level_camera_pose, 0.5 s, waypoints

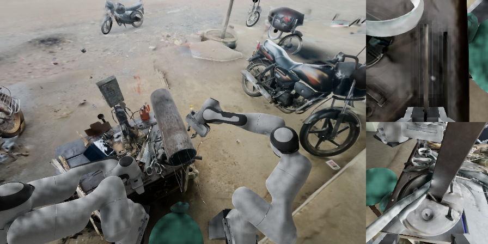R 58 907 623, -52 75 -40, -60 0 80, 45. L -296 1052 322, 4 100 -7, 46 -8 -89, 2. Camera 1072, 0 78 62, 100 0 0
R515727406448575460440500580045 L426763331504600493546492411002

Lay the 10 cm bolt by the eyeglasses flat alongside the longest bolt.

R515727406447575461440500580046 L426763330503600493545492411000
